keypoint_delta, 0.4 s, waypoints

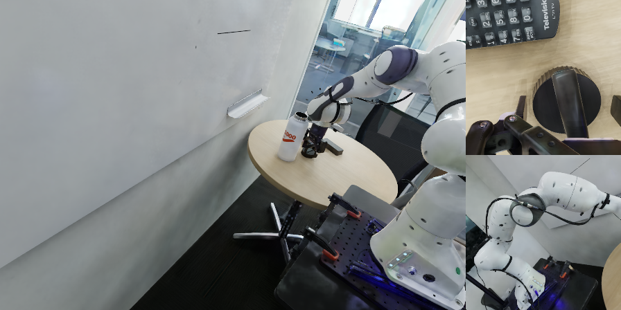R 525 669 1122, 0 100 -1, 42 -1 -91, 86. Camera 685, 11 56 82, 98 -19 0

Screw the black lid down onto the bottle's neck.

R499501501500500507503500498
